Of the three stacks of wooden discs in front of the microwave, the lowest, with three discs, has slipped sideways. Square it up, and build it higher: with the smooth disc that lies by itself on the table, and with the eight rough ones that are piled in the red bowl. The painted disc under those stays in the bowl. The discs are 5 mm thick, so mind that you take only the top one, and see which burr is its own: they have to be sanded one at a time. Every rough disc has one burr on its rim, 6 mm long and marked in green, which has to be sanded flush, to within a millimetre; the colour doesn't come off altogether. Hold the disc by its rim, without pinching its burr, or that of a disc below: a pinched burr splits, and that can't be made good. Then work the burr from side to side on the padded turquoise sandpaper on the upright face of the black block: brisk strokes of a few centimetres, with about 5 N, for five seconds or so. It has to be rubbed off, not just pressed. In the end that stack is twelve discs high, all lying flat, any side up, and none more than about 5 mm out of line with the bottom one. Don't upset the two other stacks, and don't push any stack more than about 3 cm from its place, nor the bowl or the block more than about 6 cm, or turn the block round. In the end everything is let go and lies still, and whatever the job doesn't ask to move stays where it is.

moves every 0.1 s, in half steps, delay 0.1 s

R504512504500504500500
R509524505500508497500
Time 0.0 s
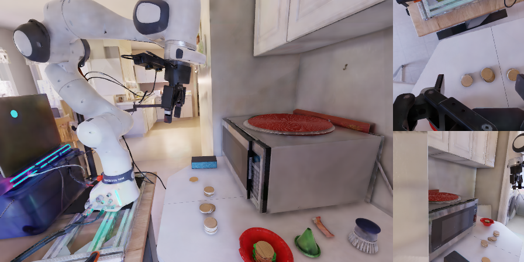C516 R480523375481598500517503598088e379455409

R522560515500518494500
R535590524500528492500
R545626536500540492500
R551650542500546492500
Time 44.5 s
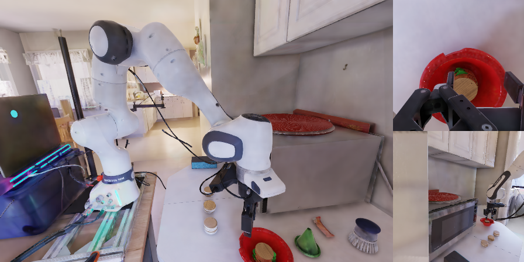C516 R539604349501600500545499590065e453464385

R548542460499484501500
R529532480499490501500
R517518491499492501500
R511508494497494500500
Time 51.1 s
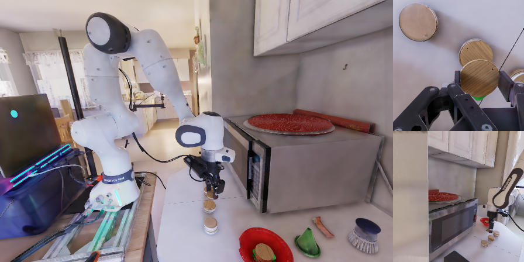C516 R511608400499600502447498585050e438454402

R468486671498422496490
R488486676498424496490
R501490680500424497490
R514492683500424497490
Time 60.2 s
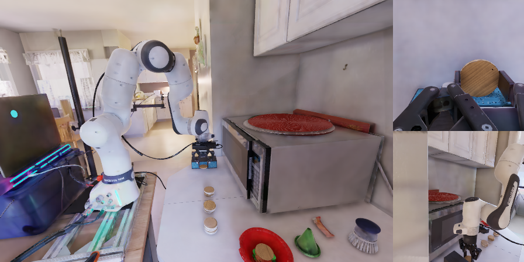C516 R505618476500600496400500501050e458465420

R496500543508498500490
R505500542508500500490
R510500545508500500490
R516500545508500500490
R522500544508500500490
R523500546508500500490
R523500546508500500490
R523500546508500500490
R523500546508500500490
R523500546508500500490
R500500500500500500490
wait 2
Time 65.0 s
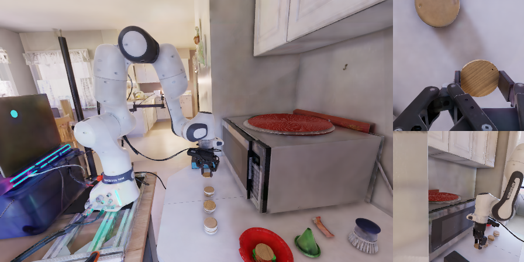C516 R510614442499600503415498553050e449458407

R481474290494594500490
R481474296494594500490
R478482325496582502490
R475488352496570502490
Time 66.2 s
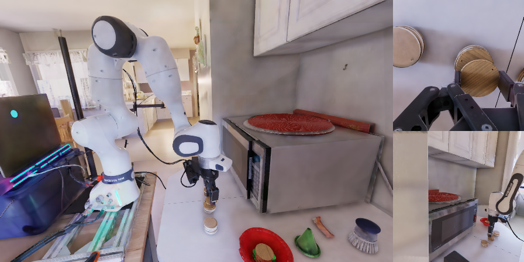C516 R511616397502600501476499597050e445457397

R484510488
R485506486
R484504488
R484504488
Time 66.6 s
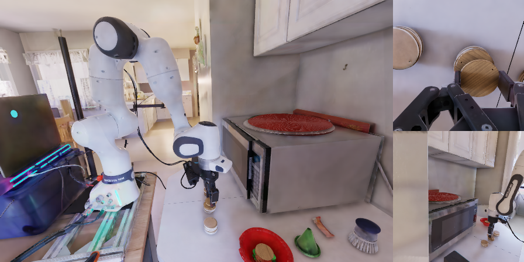C516 R511617397502600502476499597050e447458397

R485504489
R487504493
R487502496
R490500499
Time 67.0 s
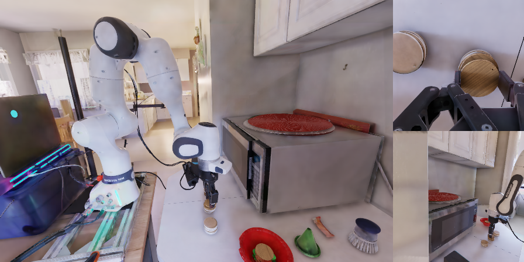C516 R510618396501600501476499597050e447458397

R494498500
hold
hold
hold
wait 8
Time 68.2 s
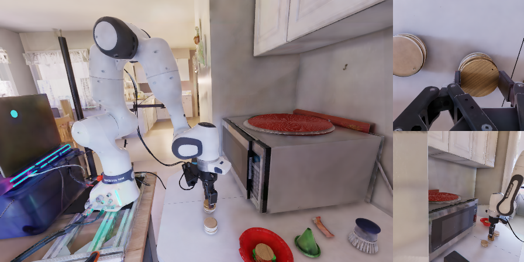C516 R509618396501600501476499597050e447458397

hold
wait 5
R500500500500500500515
R500500500500500500515
R500500500500500500515
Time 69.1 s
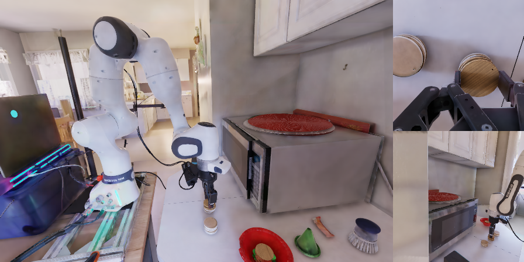C516 R509617396500600501476500597054e446457397

R500500500500500500506
R500488500
R500476500
R510452477500518500500
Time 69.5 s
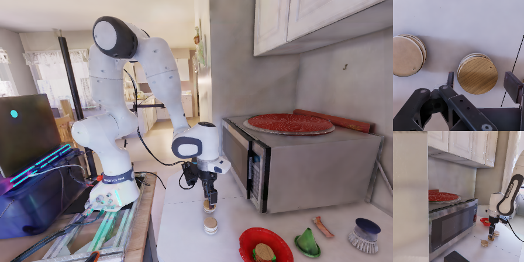C516 R509617396500600500476500597065e445457397

R521432451500536500500
R540440403500554500500
R560458370500566500500
R577482351501574499500
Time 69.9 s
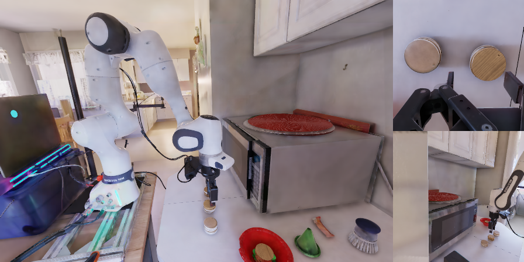C516 R512609389500600499494501600065e440455399

R591502345503578500500
R607518351506580500500
R619528359507582501500
R626536369507578501500
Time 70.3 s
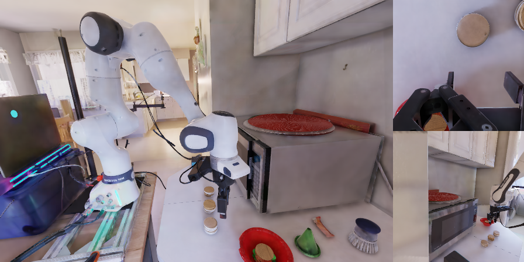C516 R523603366501600498533502594065e443456393

R628538376506576503500
R614544393506566503500
R602548409506556503500
R577554437504538501500
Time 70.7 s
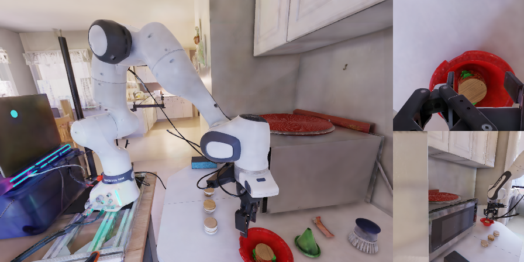C516 R538604348501600499565500576065e452464385

R556558459503524503500
R534550477503514503500
R522542488503508503500
R514532491
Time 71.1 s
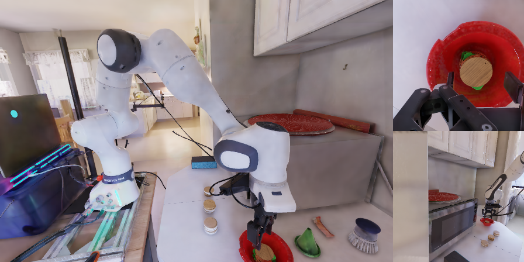C516 R544607343501600499574500568065e459469382

R511526491
R508524491
R508524491
R507522493
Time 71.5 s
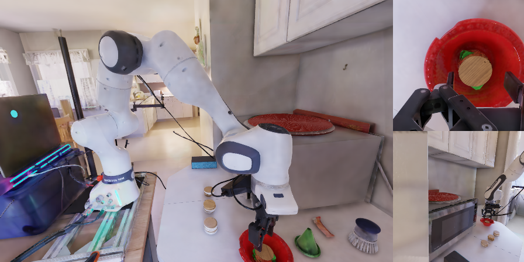C516 R545608342501600500575500567065e460471381

R505518494
R503510497
hold
hold
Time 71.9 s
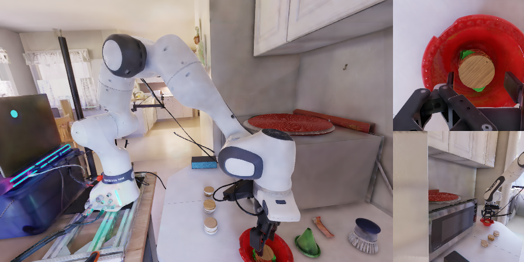C516 R546612342500600500575500566065e462473380

R500494500
R499496501
R496496502
R496496502
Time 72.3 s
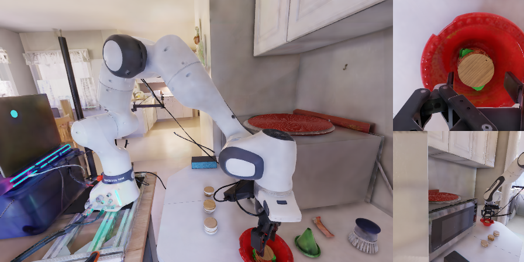C516 R546611342500600500575500566065e462473380

R496496502
R496496502
R496496502
R496496502
R496496502
R496496502
R496496502
R496498502
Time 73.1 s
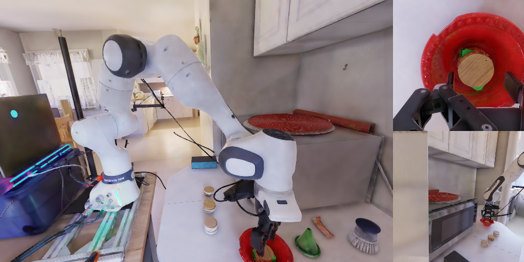C516 R546611342500600500575500566065e462473380

R496500502
hold
hold
hold
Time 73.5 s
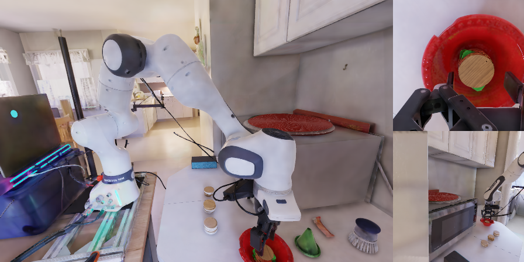C516 R546611342500600501575500566065e462473381

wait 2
R501512499499490499500e504506496
R500534500499470499500e509516487
R501544499499462499500e513522482
R506540497499470499500e513522482
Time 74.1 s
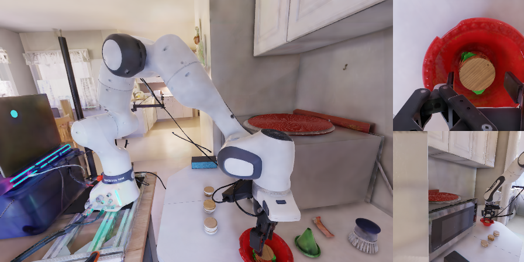C516 R545612342499600501570500572065e462473380

R508532494497482497500
R512524492497492497500
R514518491497494497500
R514516491
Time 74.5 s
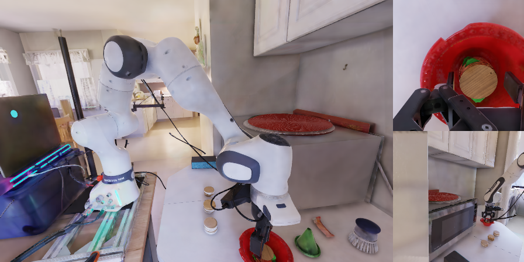C516 R544615343499600501564500577065e463474380

R514516491
R512514492
R510512493
R508506494
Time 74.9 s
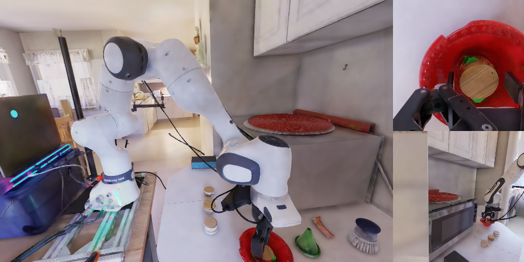C516 R545616342500600500562500579065e463474379

R508502497
R506498500
hold
hold
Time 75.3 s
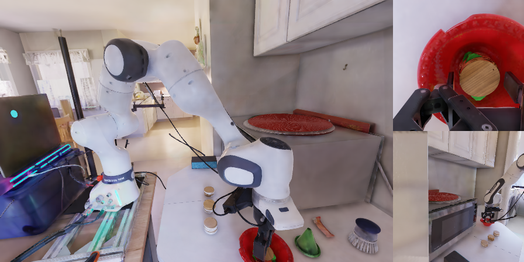C516 R546617342500600500561500579065e463475378

hold
R496500502
R496500502
R496500502
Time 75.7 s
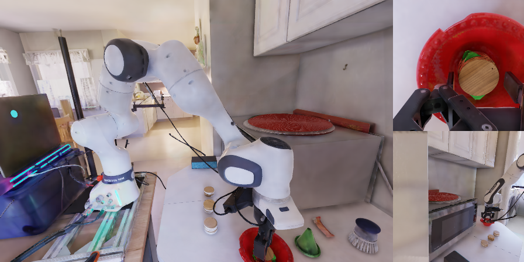C516 R546617342500600500562500578065e464476378

R496500502
R496500502
R496500502
R496500502
R496500502
R496500502
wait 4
R500498500500500500470
R500498500500500500470
R500498500500500500474
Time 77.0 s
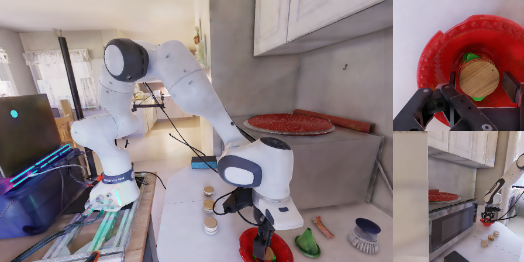C516 R546617342500600500562500578056e463475378

R500498500500500500484
R500498500500500500485
R500498500500500500485
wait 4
R500482500
R500468500
R483442525500478500490
R465420550500458500490
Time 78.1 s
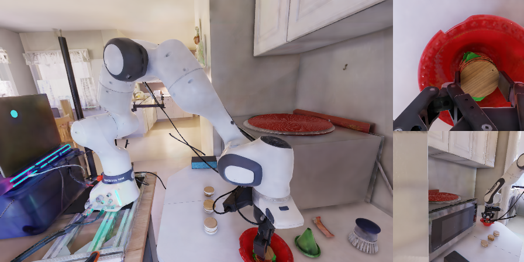C516 R546615342500600500561500579050e462474379

R432432595500436500490
R404450629501424499490
R379472650501416499490
R372484654500412497490
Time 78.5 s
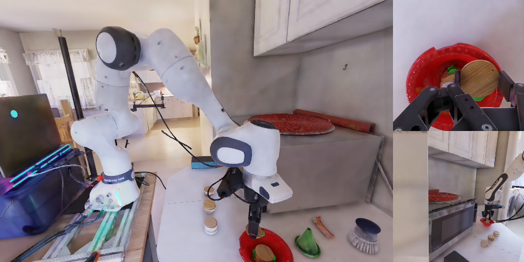C516 R539608355498600501536500593050e455466385

R373488653500410494490
R378488651498410493490
R390486652498410493490
R400484653498410493490
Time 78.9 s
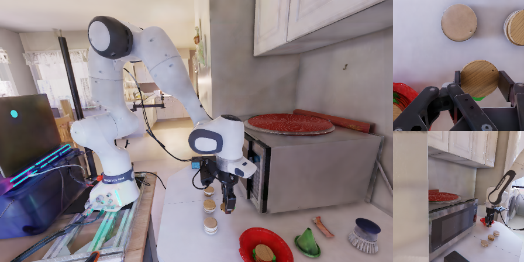C516 R522608381497600502492498600050e446458394

R415484658498410493490
R429484663500412492490
R448484669500412492490
R464484673501412490490
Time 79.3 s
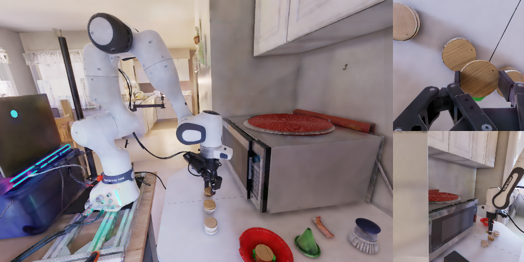C516 R509608406496600501448497586050e438453404

R483486675501412490490
R498488677502414491490
R509490679504414493490
R521494682504412496490
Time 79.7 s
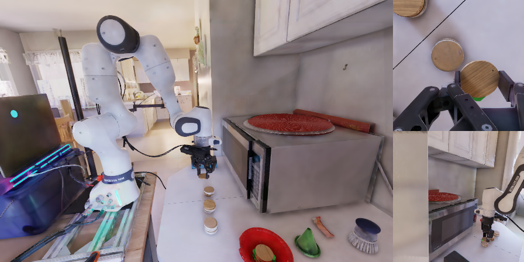C516 R504606434498600499416499555050e435452412

R526510681506412497490
R526528681504414501490
R523558649507438504490
R521580619507460507490
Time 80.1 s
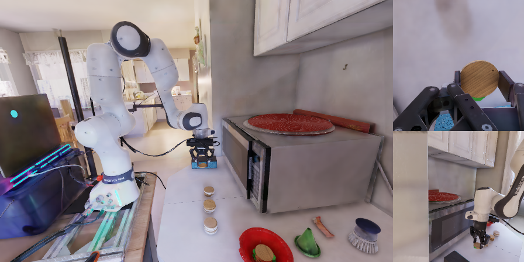C516 R505606459502600497401503513050e441454415

R520580578507480507490
R519572556507492504490
R519548539509498502490
R520526532508500500490
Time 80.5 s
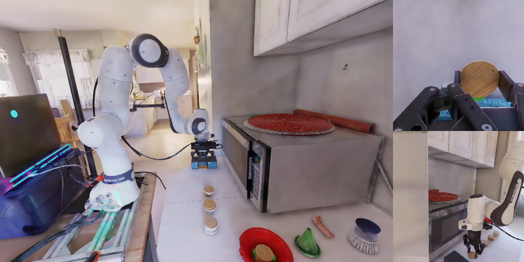C516 R505616469499600497400499501050e454461416

R518510528507500498490
R518502525506500497490
R515500522506500497490
R514502521506500497490
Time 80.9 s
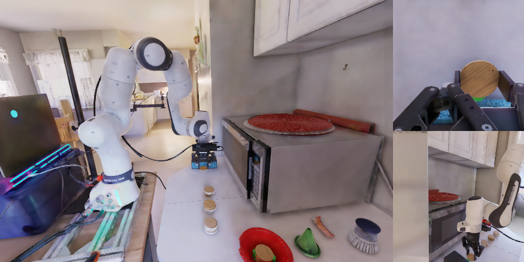C516 R506618470499600498400499501050e457463416

R511504518506500497490
R508504512
R503504506
hold
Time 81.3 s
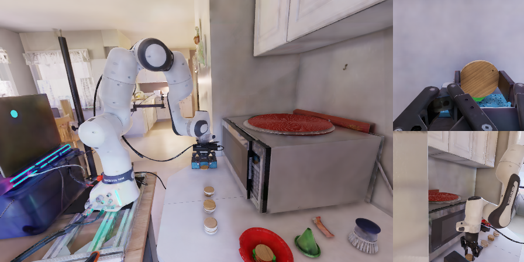C516 R507618472500600500400500500050e458464417

hold
hold
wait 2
R475500507
R450500516
